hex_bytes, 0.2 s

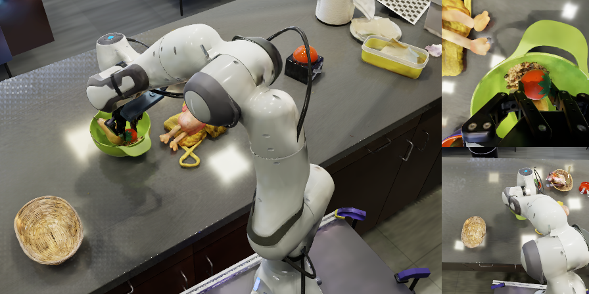R -284 1040 1030, 0 100 -1, -64 -1 -77, 40. Camera 1118, 0 73 68, 100 0 0

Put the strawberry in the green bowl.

7F97F584D800800800FFF
